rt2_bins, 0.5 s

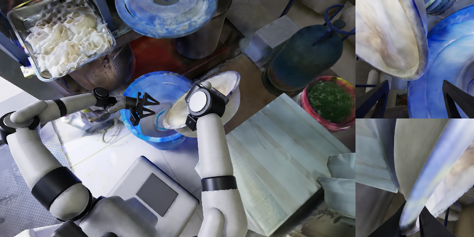R 497 -30 763, 46 -40 -79, 24 92 -32, 13. L 407 216 556, 51 -76 -40, -53 8 -84, 65. Camera 216 -51 1324, 26 19 -95, 58 -81 0

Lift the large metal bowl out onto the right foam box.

0 128 128 128 128 128 128 255 149 97 109 116 121 131 72
